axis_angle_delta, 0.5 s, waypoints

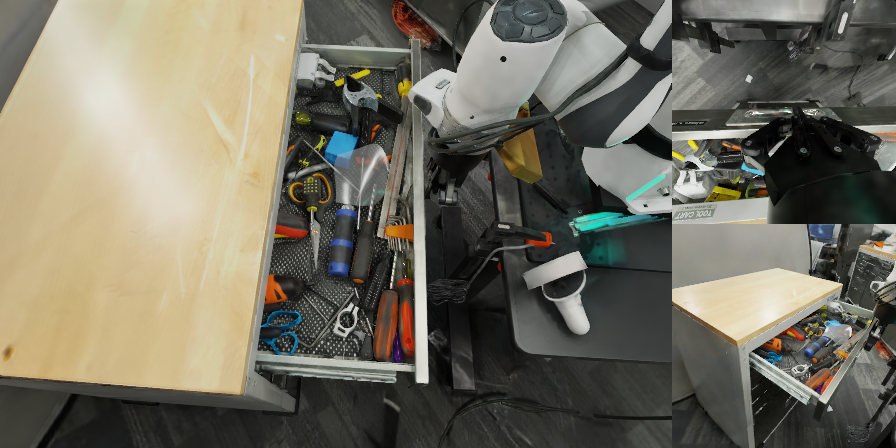R 331 83 -81, 9 1 -100, -2 100 1, 0. Camera 454 451 547, 4 -42 -90, -100 -9 -1

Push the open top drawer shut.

position: 11.6 0.7 -0.2; rotation: 0.23 -0.97 0.00 7.8; gripper: 0.1
